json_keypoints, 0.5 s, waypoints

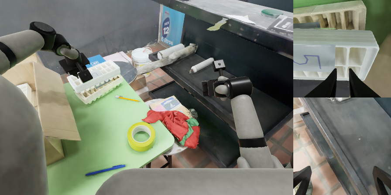R 578 -257 101, 75 -14 -65, 0 -98 21, 89. L 601 376 152, 24 20 -95, -66 75 -1, 18. Base. Camera 65 59 561, 69 1 -72, 0 -100 -1
{"right": {"points": [488.4, -240.1, 179.1, 578.1, -203.6, 89.9, 578.6, -309.9, 113.1]}, "left": {"points": [572.6, 352.8, 266.2, 588.9, 390.3, 151.9, 613.6, 362.1, 152.3]}, "base": [0.0, 0.0, 0.000]}

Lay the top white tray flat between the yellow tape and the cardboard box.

{"right": {"points": [488.4, -240.0, 178.9, 578.1, -203.6, 89.5, 578.6, -309.9, 112.9]}, "left": {"points": [565.4, 356.1, 236.3, 580.2, 394.7, 122.0, 605.1, 365.7, 121.9]}}
